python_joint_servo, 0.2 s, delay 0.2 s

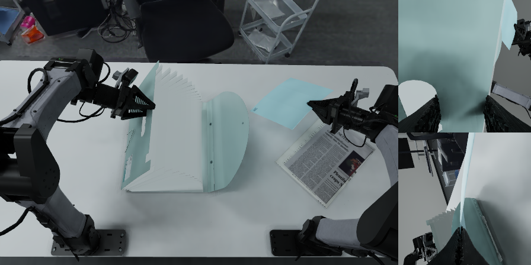R joints -26 84 57 -28 -58 44, 361 -324 193, 65 63 -43, -36 -25 -90, 1. L joints -3 105 85 -68 62 -4, 335 144 196, -3 -88 -48, 1 -48 88, 42. Camera -33 15 809, 44 -2 -90, 0 -100 2
right.servo_j([-0.452, 1.465, 0.995, -0.491, -1.018, 0.762])
right.gripper.move(0.001)
left.servo_j([-0.049, 1.825, 1.482, -1.182, 1.075, -0.072])
left.gripper.move(0.042)

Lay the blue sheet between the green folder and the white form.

right.servo_j([-0.360, 1.449, 0.588, 0.009, -0.914, 0.852])
right.gripper.move(0.000)
left.gripper.move(0.000)
